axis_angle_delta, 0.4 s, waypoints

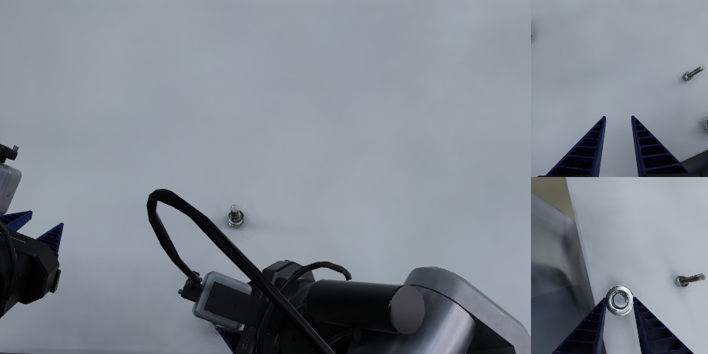R 232 47 73, 17 60 -78, 96 -28 0, 35. L 314 240 128, 60 -22 -77, -34 -94 0, 34. Camera 144 6 893, 28 1 -96, 3 -100 0

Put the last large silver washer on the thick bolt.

right position: 0.0 0.0 -1.8; gripper: 0.0
left position: 0.0 0.0 0.0; rotation: -0.61 0.55 -0.57 0.1; gripper: 3.4
